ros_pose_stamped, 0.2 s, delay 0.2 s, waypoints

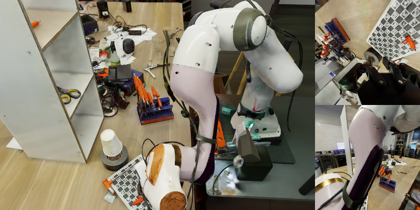R 451 296 164, 33 -63 -70, 24 77 -59, 36. Camera 356 726 943, 7 -71 -70, -100 -9 0
pose: {position: {x: 0.4514, y: 0.2959, z: 0.1635}, orientation: {x: 0.057, y: 0.921, z: -0.331, w: 0.197}}
gripper: {position: 0.0356}

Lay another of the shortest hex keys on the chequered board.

pose: {position: {x: 0.4435, y: 0.1647, z: 0.2435}, orientation: {x: 0.214, y: 0.936, z: -0.224, w: 0.168}}
gripper: {position: 0.0358}
